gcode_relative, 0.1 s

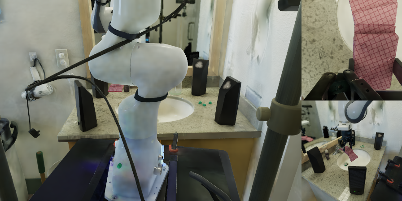R 483 174 186, 1 0 -100, -22 -98 0, 60. Camera -564 -122 526, 90 14 -40, 15 -99 0

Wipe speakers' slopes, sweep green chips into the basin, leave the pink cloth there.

G91 G1 X0.6 Y0.3 Z-0.1 A0.0 B0.0 C0.0 S20.2
